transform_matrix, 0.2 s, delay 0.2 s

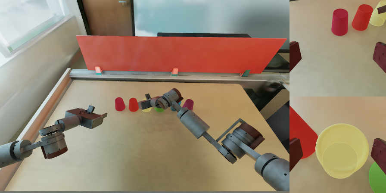R 692 -8 82, 65 27 -71, 37 -93 -1, 78. L 527 265 176, 72 -26 -64, -34 -94 0, 84. Base. Camera 61 2 812, 68 0 -73, 0 -100 0
right matrix: 0.657 0.374 0.654 0.692 0.260 -0.927 0.269 -0.008 0.707 -0.007 -0.707 0.082; gripper: 0.078
left matrix: 0.605 -0.343 0.719 0.527 -0.220 -0.939 -0.263 0.265 0.765 0.001 -0.644 0.176; gripper: 0.084
base: 0.000 0.000 0.000

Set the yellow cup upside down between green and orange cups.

right matrix: 0.648 0.364 0.668 0.651 0.245 -0.931 0.270 -0.073 0.721 -0.011 -0.693 0.123
left matrix: 0.605 -0.344 0.718 0.527 -0.221 -0.939 -0.264 0.265 0.765 0.001 -0.644 0.176
base: 0.000 0.000 0.001
